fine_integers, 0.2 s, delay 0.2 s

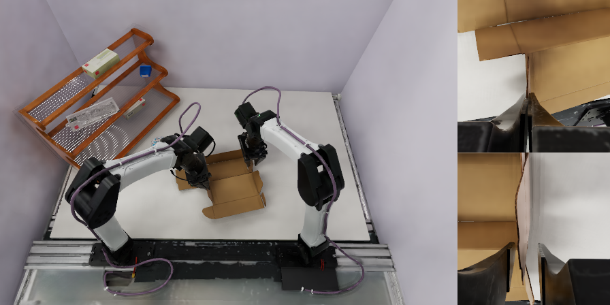R 318 -124 80, 17 3 -98, 25 -97 1, 26. L 217 37 85, 12 -31 -94, 24 -91 33, 2. Camera -184 1 969, 52 -4 -85, 0 -100 5
31837,-12431,7995,-30949,-3904,-2790,2592,21738,3663,8493,27907,3676,1139,162

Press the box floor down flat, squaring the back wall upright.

37386,-11086,8676,-30931,-3902,-2907,2596,21739,3664,8493,27908,3676,1140,0
